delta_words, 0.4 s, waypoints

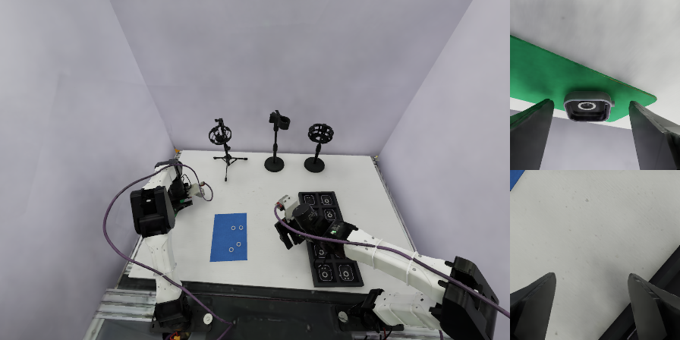R 103 714 326, -44 72 54, 77 0 63, 63. L -399 810 498, -10 99 -6, 38 -1 -92, 68. Camera 832, -2 75 66, 100 3 0

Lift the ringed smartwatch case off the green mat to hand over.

R right 0 tipaway 0 open 1 L left 6 down 2 near 2 tipnear 1 tipleft 2 open 1
